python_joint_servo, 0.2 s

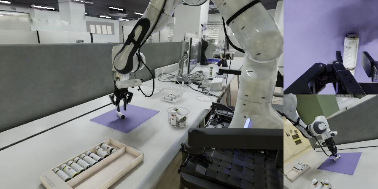R joints 0 37 1 -112 0 150 28, 611 13 52, -1 1 -100, 47 88 0, 36. Camera 20 758 417, 50 -82 -28, -85 -52 0
arm.servo_j([-0.001, 0.644, 0.024, -1.961, 0.002, 2.611, 0.487])
arm.gripper.move(0.036)

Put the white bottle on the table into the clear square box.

arm.servo_j([0.013, 0.706, 0.015, -1.915, -0.007, 2.630, 0.502])
